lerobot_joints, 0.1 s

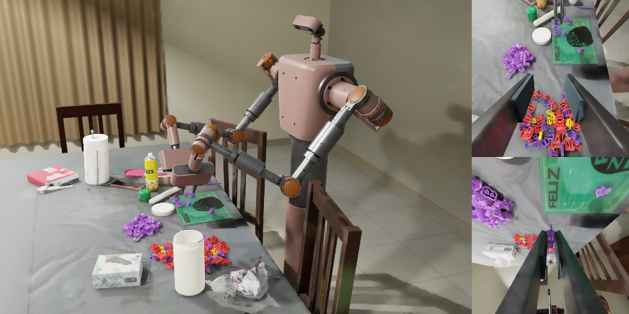R joints 136 -98 -80 -60 21 106 95, 531 -124 149, -1 54 -84, -100 -1 1, 9. L joints -128 -92 120 -82 -50 91 51, 560 89 224, 1 -63 -78, -100 2 -3, 37. Camera 940 1679 950, -32 -88 -34, -94 34 0
{"right_j1.pos": 136.5, "right_j2.pos": -98.5, "right_j3.pos": -80.1, "right_j4.pos": -60.1, "right_j5.pos": 20.6, "right_j6.pos": 106.2, "right_j7.pos": 95.2, "right_grip.pos": 11, "left_j1.pos": -127.7, "left_j2.pos": -91.9, "left_j3.pos": 119.6, "left_j4.pos": -82.2, "left_j5.pos": -49.6, "left_j6.pos": 91.5, "left_j7.pos": 51.1, "left_grip.pos": 47}

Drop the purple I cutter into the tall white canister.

{"right_j1.pos": 138.2, "right_j2.pos": -100.5, "right_j3.pos": -77.4, "right_j4.pos": -55.0, "right_j5.pos": 24.4, "right_j6.pos": 103.5, "right_j7.pos": 92.8, "right_grip.pos": 0, "left_j1.pos": -123.3, "left_j2.pos": -96.2, "left_j3.pos": 121.4, "left_j4.pos": -83.0, "left_j5.pos": -46.0, "left_j6.pos": 85.9, "left_j7.pos": 48.0, "left_grip.pos": 46}
